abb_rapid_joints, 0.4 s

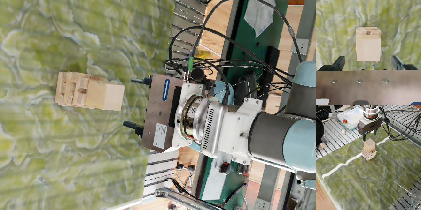R joints -10 -85 85 -92 -90 -9, 544 20 205, 0 0 -100, 0 -100 0, 84. Camera 1088 -54 665, -81 10 -58, -59 -18 79
MoveAbsJ [-10.0,-85.3,84.8,-91.6,-89.9,-9.1], vmax, fine, tool0;
g_MoveTo 84.1;

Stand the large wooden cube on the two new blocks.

Stop;
